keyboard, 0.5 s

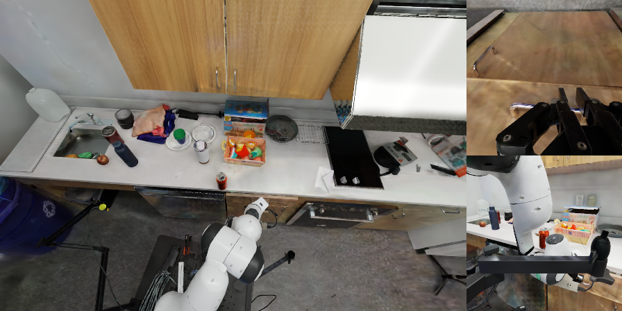R 155 1269 391, 17 91 39, -98 13 11, 20. Camera 1340, 1 85 53, 100 -1 0

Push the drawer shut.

> d1 w13 x1
